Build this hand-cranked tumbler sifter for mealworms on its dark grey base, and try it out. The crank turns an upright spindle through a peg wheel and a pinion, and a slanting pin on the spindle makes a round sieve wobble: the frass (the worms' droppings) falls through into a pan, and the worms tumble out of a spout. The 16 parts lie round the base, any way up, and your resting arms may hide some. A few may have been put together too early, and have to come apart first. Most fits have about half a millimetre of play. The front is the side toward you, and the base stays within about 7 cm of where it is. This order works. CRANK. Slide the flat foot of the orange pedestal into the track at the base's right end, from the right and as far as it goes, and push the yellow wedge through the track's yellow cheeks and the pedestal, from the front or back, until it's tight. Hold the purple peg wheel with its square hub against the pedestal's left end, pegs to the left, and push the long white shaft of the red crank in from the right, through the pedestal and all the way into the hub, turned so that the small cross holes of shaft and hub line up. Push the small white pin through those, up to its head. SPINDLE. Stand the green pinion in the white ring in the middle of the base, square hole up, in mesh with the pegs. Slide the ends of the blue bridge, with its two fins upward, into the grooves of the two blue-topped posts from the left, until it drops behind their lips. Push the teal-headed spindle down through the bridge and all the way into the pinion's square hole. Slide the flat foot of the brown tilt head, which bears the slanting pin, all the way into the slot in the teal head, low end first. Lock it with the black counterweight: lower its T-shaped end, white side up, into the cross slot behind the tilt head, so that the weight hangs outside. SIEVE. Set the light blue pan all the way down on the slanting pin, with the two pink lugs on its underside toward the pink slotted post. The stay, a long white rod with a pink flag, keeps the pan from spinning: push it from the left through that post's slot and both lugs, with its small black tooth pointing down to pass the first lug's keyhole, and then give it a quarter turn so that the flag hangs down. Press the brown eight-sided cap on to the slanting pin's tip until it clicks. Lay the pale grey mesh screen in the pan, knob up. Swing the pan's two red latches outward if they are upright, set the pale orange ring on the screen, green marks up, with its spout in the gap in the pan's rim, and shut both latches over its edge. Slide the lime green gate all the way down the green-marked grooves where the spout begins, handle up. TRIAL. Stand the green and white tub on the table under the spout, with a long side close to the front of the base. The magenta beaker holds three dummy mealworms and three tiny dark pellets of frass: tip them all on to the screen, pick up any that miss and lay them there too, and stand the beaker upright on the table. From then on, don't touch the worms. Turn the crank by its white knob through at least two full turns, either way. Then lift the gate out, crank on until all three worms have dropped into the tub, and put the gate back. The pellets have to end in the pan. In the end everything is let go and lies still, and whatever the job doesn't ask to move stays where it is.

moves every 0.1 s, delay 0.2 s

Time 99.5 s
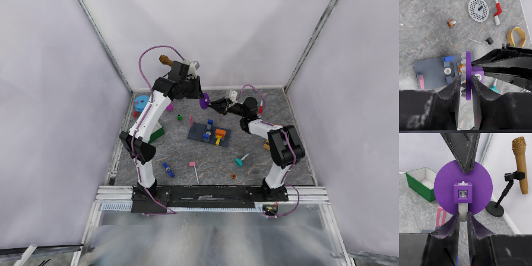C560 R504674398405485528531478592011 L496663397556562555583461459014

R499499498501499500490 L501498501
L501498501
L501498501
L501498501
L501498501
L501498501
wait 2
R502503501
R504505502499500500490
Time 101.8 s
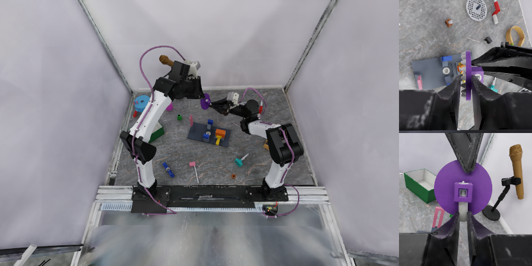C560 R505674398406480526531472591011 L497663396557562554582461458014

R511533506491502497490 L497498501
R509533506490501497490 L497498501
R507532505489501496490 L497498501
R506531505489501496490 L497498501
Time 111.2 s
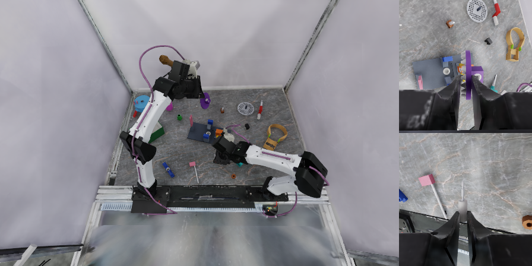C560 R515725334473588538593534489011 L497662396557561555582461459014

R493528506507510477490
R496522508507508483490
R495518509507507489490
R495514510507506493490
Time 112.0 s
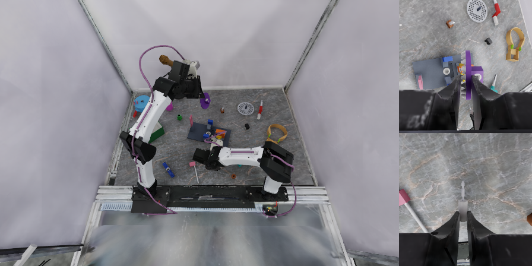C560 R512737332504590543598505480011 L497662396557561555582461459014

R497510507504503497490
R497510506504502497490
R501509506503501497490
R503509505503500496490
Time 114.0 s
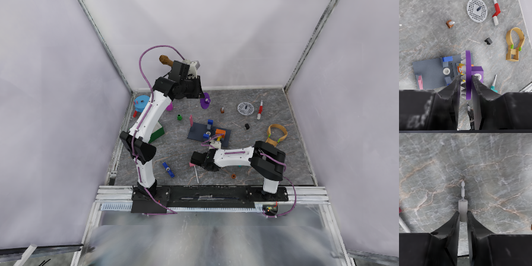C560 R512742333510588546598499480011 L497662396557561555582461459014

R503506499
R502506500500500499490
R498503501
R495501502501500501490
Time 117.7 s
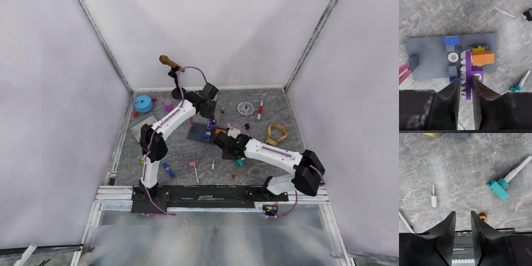C560 R533719340502590543599504487023 L509698389530583547593485466014

R527483503499493505500 L501535502500496510490
R524482501501491505500 L500534502500496508490
R525484501501490504500 L499530503500496507490
R531482503503490504500 L498529504501496507490
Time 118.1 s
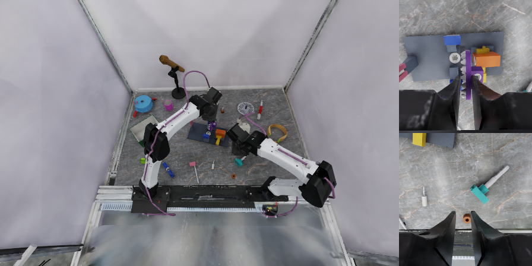C560 R543714343497590544599508491023 L509704388525585547594491467014

R524484502503492504500 L499525504501496506490
R520481502505491504500 L499524503500496506490
R519479502507490503500 L499523502500496506490
R524473506509491503500 L498523502500496506490
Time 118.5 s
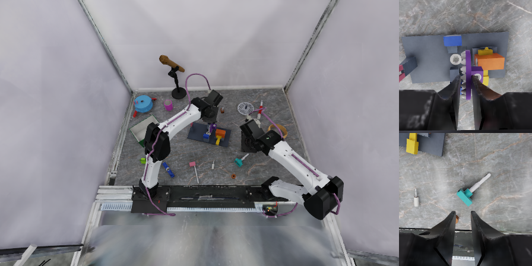C560 R553708345494587548599510495023 L510708388523585548594493468014

R520473506510492503500 L497522502499497506490
R520471505511491502500 L497520501499497505490
R521469506512491500500 L497518502499497505490
R527465507514492500500 L497517502500497505490
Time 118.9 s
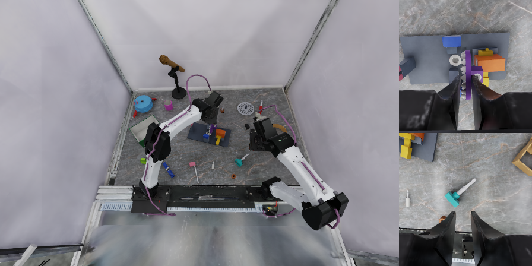C560 R562703347493584554600509499023 L510710388522585548595493468014

R530459507517493498500 L497517502499497505490
R529456506518492496500 L496517501499497505490
R516464505515491497500 L496516501499497505490
R509470505512491498500 L497511500500498504490
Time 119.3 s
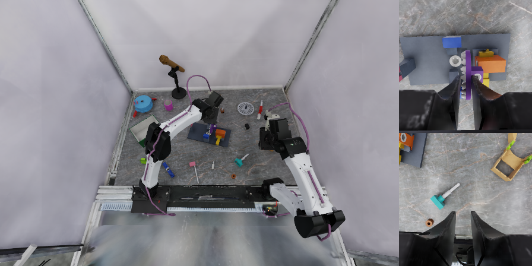C560 R574697347497579562600505499023 L510711389522585548595494469014

R504474505510491498500 L498504500
R503480514508496500524
R503483524507500501524 L500498500
R501490537506502502517 L500498500
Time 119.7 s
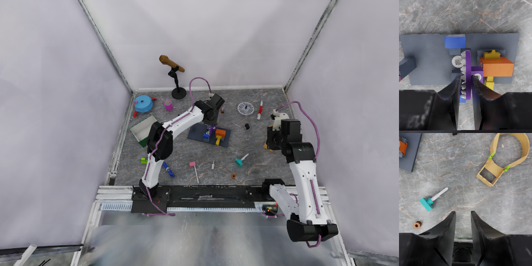C560 R580691347499573568600499502026 L509715389517586548596497471014

R503493550505504503500 L500498500
R504493558506506503500
R506491561508507504500
R506488561510508504500
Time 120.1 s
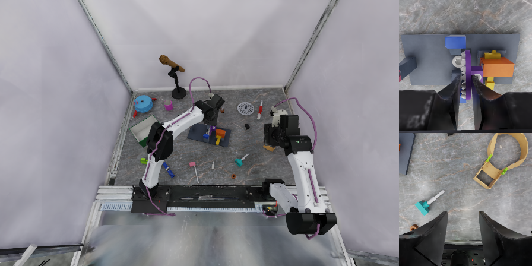C560 R582694353501577563600498501046 L509715389517586548596498471014

R507488560511508504500
R507487561511509504500
R508489562510509504500
R506487550510508504500
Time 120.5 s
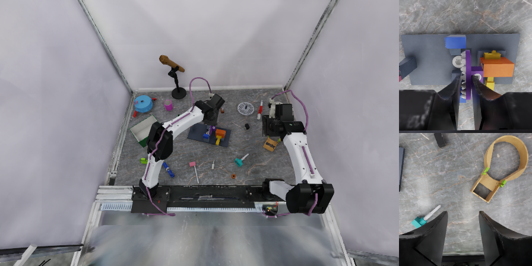C560 R584700366505581559600498496046 L509715389517586548596498471014

R506489549510507504500
R506490550510508504500
R508492558509508504500
R506492550509507504500
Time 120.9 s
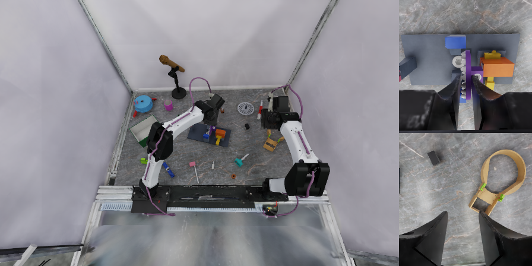C560 R586704377508582557599497490046 L509715389517586548596498471014

R507494549508507503500
R507494549509508503500
R509495557509508503500
R507494548509507503500
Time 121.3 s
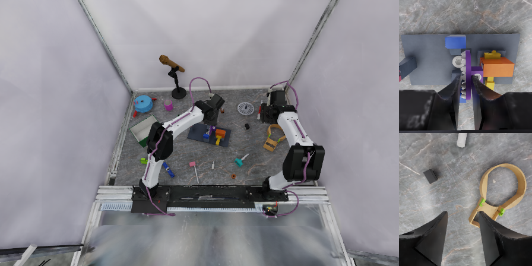C560 R589708387511583554599497485046 L509715389517586548596498471014

R508497546508507503500
R508497547508508503500
R510499556508508503500
R508498547508507503500
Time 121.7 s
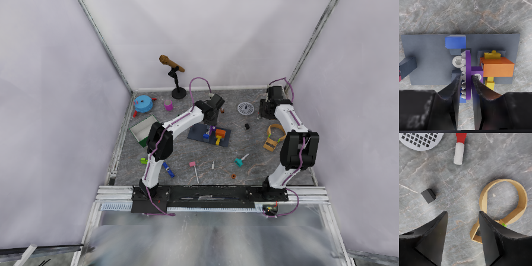C560 R591713397514584552598496480046 L509715389517586548596498471014

R508504543506507503500
R509505541505508503500
R509504546505508503500
R510508543504508503500
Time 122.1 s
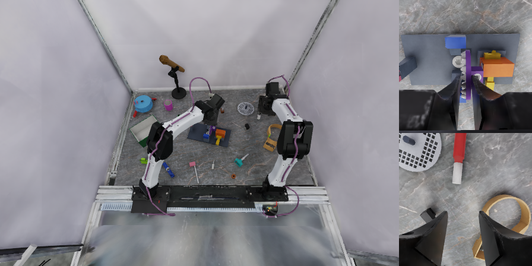C560 R593719407517585550597496475046 L509715389517586548596498471014

R508508534504507503500
R507503529504506503500
R506498526505506503500
R505492522506505503500
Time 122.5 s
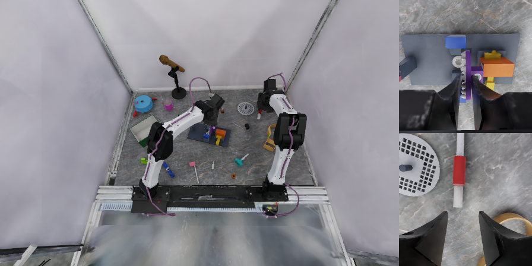C560 R595725417519586548596495471046 L509715389517586548596498471014

R505493519506504503500
R504494517505504503500
R505494519505504503500
R504495519505504503500
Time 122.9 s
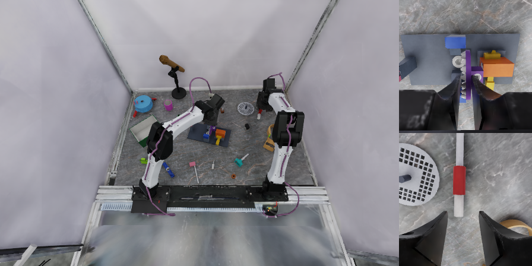C560 R595727420520586547595495469046 L509715389517586548596498471014

R502496515505503503500
R499496512505503503500
R498494511505502503500
R498493511505502503500
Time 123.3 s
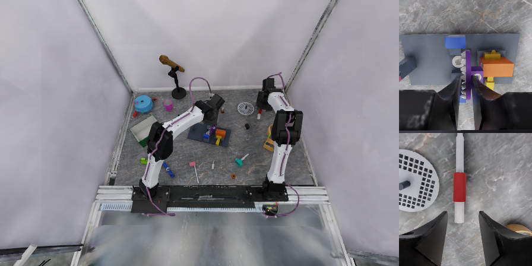C560 R596729422521586547595495468046 L509715389517586548596498471014

R498493511505502503500
R499493511505502503500
R499493511505502503500
R499493511505502503500
R498493511505501503500
R499493511505501502500
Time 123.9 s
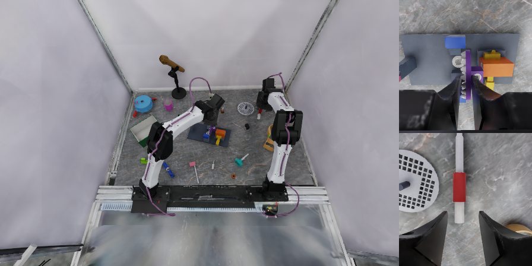C560 R596729422521586547594495467046 L509715389517586548596498471014

R499494509504500502500
R499495506503500502500
R499498503
hold
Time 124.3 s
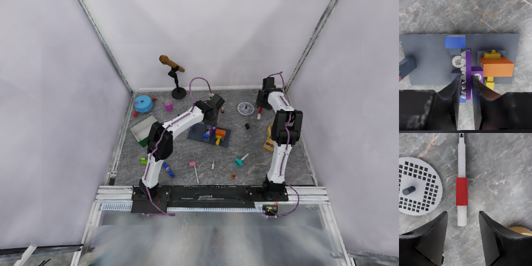C560 R595728424520585550594498466046 L509715389517586548596498471014

hold
hold
hold
hold
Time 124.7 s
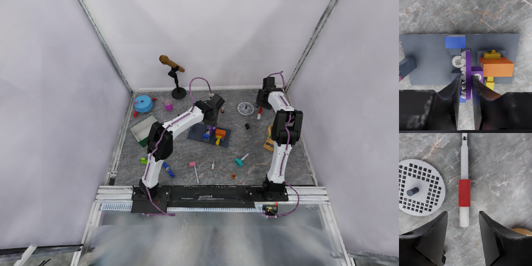C560 R595728425519584550594499466046 L509715389517586548596498471014

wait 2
R500503504501499500500
R501505508502499501500
R502511512502498501500
R503516514502498501500
R503512511
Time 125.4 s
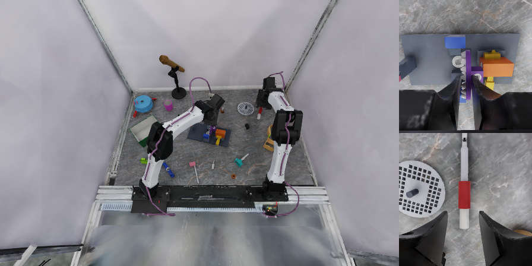C560 R595729426518584551594500466046 L509715389517586548596498471014

R503512510
R502508510501497499500
R502506511502497499500
R502506509501497499500
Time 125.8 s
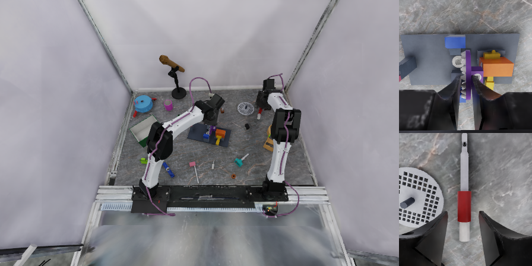C560 R596734429517584551594501466046 L509715389517586548596498471014

R503507506
R503506506
R503505506
R503504502500500498500
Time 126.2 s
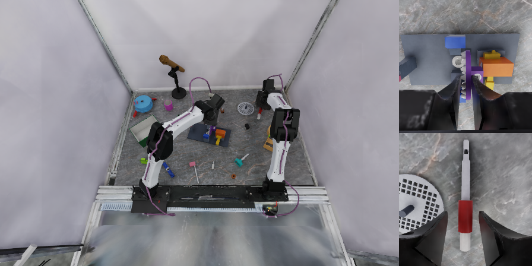C560 R597737431517584551594502466046 L509715389517586548596498471014

R504502498499501498500
R503501497
R503500497
R503500497
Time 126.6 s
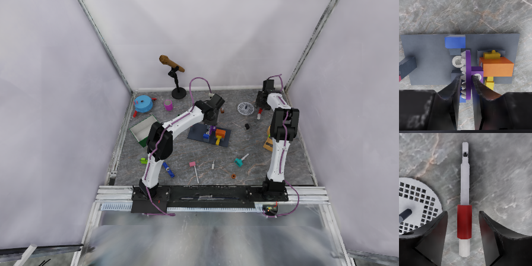C560 R597738432517584551594502466046 L509715389517586548596498471014

R503500497
R503500497
R503500497
R502500498
R501500498
R500500498
R500500498
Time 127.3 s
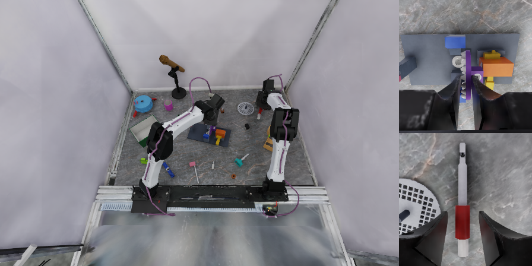C560 R598738432518584551594501465046 L509715389517586548596498471014

hold
R499501498
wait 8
R500500499500500500460
R500499500500500500460
R500498500500500500466
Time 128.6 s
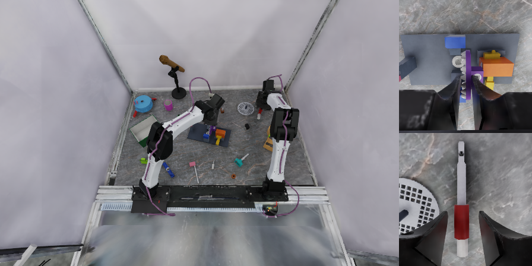C560 R598739431519584551594500465041 L509715389517586548596498471014

R500498500500500500482
R500498500500500500482
R500498500500500500482
R500498500
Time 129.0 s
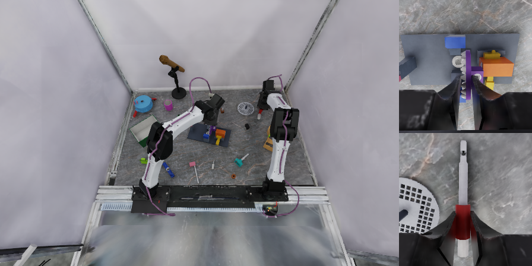C560 R598739431519584550594500465020 L509715389517586548596498471014

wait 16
R500498501
R500498501
R500498501
R500499502
R500499502
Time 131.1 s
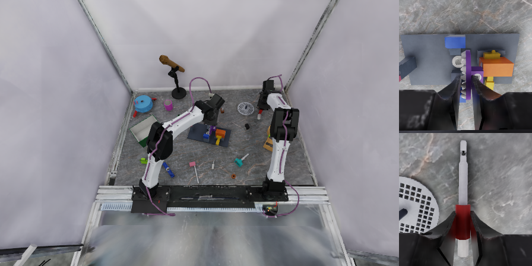C560 R598739431519585550594500465020 L509715389517586548596498471014

R500499502
R500499502
R500499502
R500493499 L500502500
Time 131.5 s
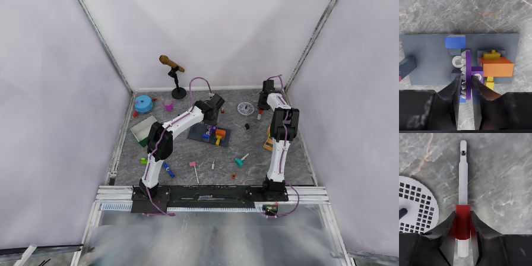C560 R598739431519585550594500465020 L509715389517586548596498471014

R500487497500500500490 L501504499
R499481495499498500490 L501508500
R498475494499497500490 L501512500
R495475489498493500490 L501514500
R492477483497489501490 L502515500
R488479478496483502490 L502514501
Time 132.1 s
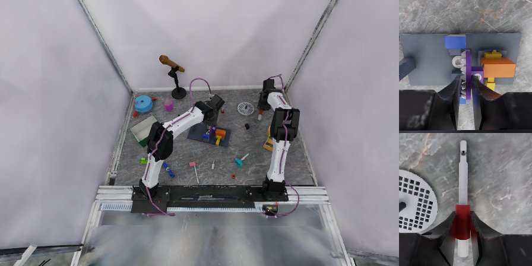C560 R598737428518587547594498467020 L509716389517586548596498471014

R485483474495479503490 L503514502
R482492468493475504490 L504511501
R481499464492473504490 L505510501
R480503462492471505490 L504508501
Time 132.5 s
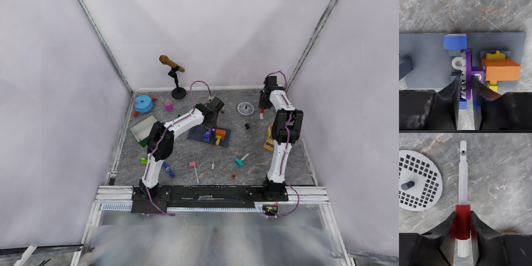C560 R596728425512587547598498480020 L509720388517586548596498471014

R480504462493470505490 L504507500
R480503463496470506490 L503508499
R479502464497470507490 L502508499
R478503464498470508490 L502508498
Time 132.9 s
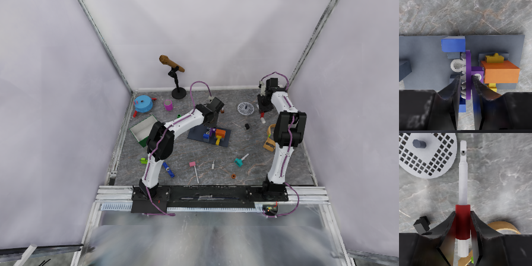C560 R591727416498591542600499506020 L509720389518585549596497471014

R478503465499469508490 L502508498
R476505464500469509490 L501507498
R476507463501469510490 L501507499
R475507464503470510490 L500506500
